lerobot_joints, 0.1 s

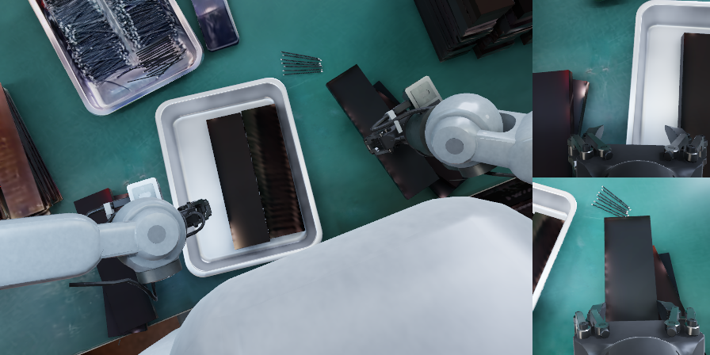R joints -170 7 101 136 105 -34 40, 276 -310 95, 29 5 -96, 21 -98 1, 72. L joints 148 52 -81 -133 -145 -11 -66, 266 107 102, 22 -1 -97, -5 -100 0, 88. Camera 119 -13 1048, 16 -6 -99, -36 -93 0
{"right_j1.pos": -169.8, "right_j2.pos": 6.8, "right_j3.pos": 100.8, "right_j4.pos": 136.4, "right_j5.pos": 104.9, "right_j6.pos": -33.8, "right_j7.pos": 40.3, "right_grip.pos": 80, "left_j1.pos": 148.2, "left_j2.pos": 51.6, "left_j3.pos": -81.0, "left_j4.pos": -133.2, "left_j5.pos": -145.0, "left_j6.pos": -10.7, "left_j7.pos": -66.3, "left_grip.pos": 99}

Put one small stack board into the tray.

{"right_j1.pos": -169.9, "right_j2.pos": -8.5, "right_j3.pos": 99.6, "right_j4.pos": 139.1, "right_j5.pos": 117.6, "right_j6.pos": -19.9, "right_j7.pos": 58.3, "right_grip.pos": 64, "left_j1.pos": 144.2, "left_j2.pos": 39.7, "left_j3.pos": -73.9, "left_j4.pos": -137.4, "left_j5.pos": -138.9, "left_j6.pos": -6.2, "left_j7.pos": -63.4, "left_grip.pos": 100}
